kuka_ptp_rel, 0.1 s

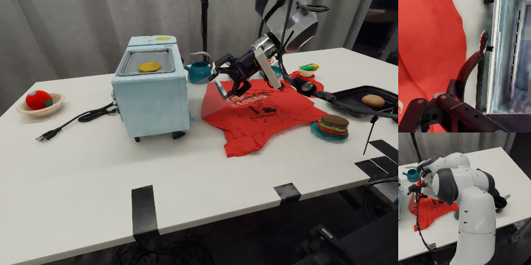R joints -30 47 29 -98 49 133 -34, 690 99 89, 17 79 -59, 12 58 81, 88. Camera 137 378 391, 73 -28 -62, -38 -93 -3

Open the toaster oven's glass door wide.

PTP_REL {A1 0.26, A2 0.22, A3 -0.23, A4 0.14, A5 -0.24, A6 0.19, A7 0.13}
GRIP(88.5)
